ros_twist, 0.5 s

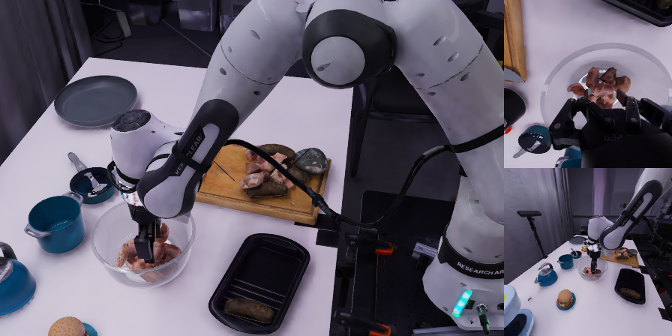R 626 -14 52, 1 0 -100, -12 99 0, 69. Camera 260 712 970, 15 -74 -66, -98 -20 0

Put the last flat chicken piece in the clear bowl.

twist: {linear: {x: -0.020, y: -0.043, z: 0.164}, angular: {x: -0.01, y: 0.00, z: 0.00}}
gripper: {position: 0.050}
